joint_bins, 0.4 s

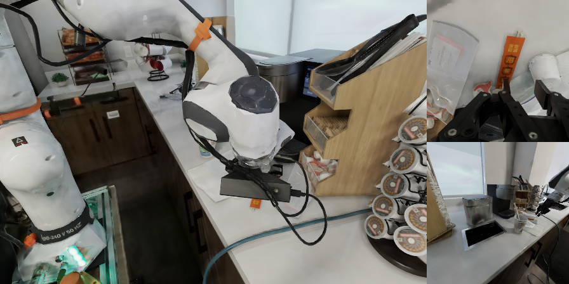R joints 19 2 -45 -139 46 137 -113, 479 -147 71, 29 38 -88, -78 63 2, 40. Camera 199 -540 475, 34 80 -50, 90 -43 -7

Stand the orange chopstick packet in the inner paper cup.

127 137 127 131 140 124 115 118
